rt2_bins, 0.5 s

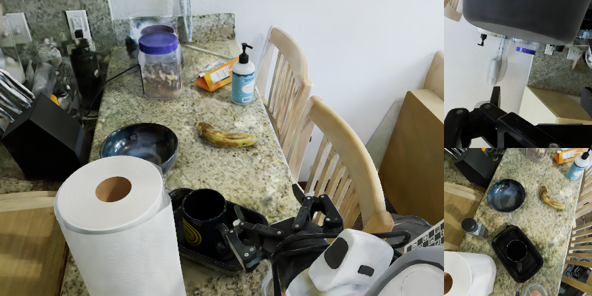R 420 195 206, 62 -76 -17, 74 65 -20, 88. Camera 321 582 628, 31 -71 -63, -91 -41 0

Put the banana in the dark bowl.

0 160 101 129 151 165 146 83
